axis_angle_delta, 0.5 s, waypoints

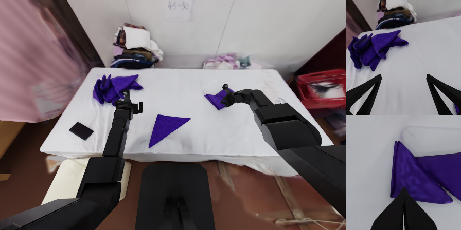R 670 -336 48, 39 25 -89, 55 -83 0, 0. L 602 276 127, 84 11 -53, 2 -99 -16, 99. Base. Camera 218 22 645, 50 0 -87, 0 -100 0

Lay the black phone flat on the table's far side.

right position: 0.2 0.4 0.0; rotation: -0.03 0.24 0.97 0.5
left gripper: 9.9
